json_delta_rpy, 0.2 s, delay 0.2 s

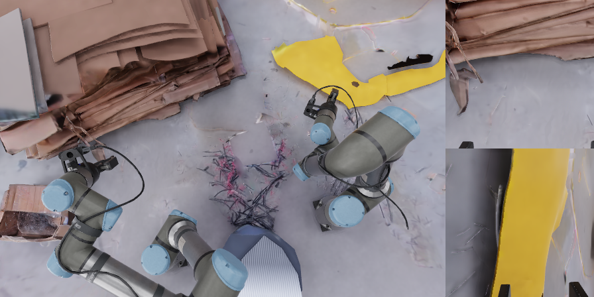R 506 -526 103, 68 -52 -52, 41 -31 86, 50. L 375 436 428, 51 1 -86, 1 -100 -1, 88. Camera 46 -30 1387, 26 4 -96, -24 -97 -10

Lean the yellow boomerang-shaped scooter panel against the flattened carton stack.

{"right": {"position": {"x": 0.0, "y": -4.1, "z": -21.9}, "grip": 0.58}}
